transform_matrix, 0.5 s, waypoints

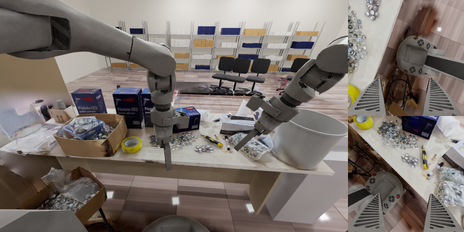R 246 -292 223, 26 22 -94, 64 -77 0, 119. L 207 59 172, 0 0 -100, -96 -27 0, 119. Base. Camera -228 25 635, 86 -1 -51, 0 -100 1
right matrix: 0.719 0.643 0.263 0.246 0.603 -0.766 0.223 -0.292 0.345 -0.002 -0.939 0.223; gripper: 0.119
left matrix: 0.266 -0.964 0.003 0.207 -0.964 -0.266 -0.002 0.059 0.003 -0.003 -1.000 0.172; gripper: 0.119
base: 0.000 0.000 0.000

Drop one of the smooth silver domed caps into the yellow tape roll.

right matrix: 0.719 0.643 0.264 0.246 0.604 -0.766 0.222 -0.292 0.345 0.000 -0.939 0.223
base: 0.022 -0.013 0.011
